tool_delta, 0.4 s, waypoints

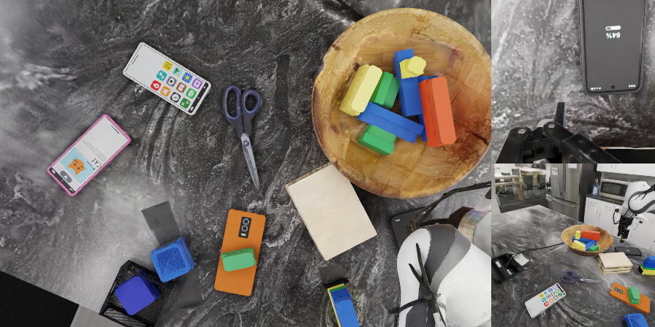R 357 885 -114, -3 100 -1, -98 -3 -21, 88. Camera 972, 0 100 -1, 100 0 0

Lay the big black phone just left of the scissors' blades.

R569515564503500494500
